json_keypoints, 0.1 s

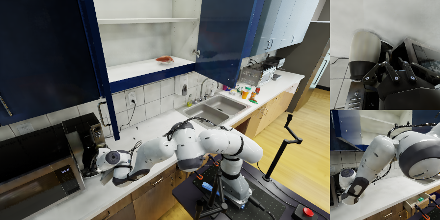R 563 639 149, 66 25 -71, -35 94 0, 40. Camera -247 695 994, 67 -54 -52, -63 -78 0
{"arm": {"points": [484.1, 608.6, 233.6, 574.0, 610.5, 148.6, 552.9, 666.6, 148.7]}}

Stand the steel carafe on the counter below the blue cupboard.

{"arm": {"points": [491.3, 604.6, 226.5, 581.1, 609.7, 141.6, 557.8, 665.3, 141.7]}}
